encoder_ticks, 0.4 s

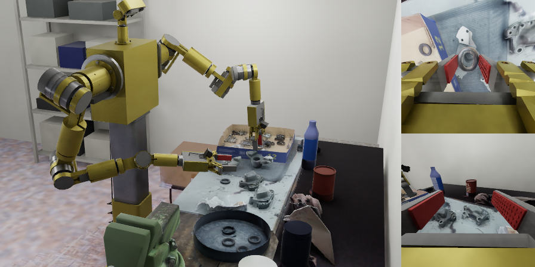R joints -116 98 -135 114 -53 -17 -148, 502 -88 157, 87 48 -11, 47 -88 -6, 81. L joints -145 -82 155 -85 -47 104 -52, 517 254 106, 7 7 -100, -19 -98 -8, 38. Camera 947 -1674 879, -32 88 -34, 94 34 0
727,3159,507,3342,1449,1849,365,81,398,1117,3814,1082,1511,3233,1453,38

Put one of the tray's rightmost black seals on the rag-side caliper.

727,3159,507,3342,1449,1849,365,83,469,1096,3766,1088,1592,3236,1495,39
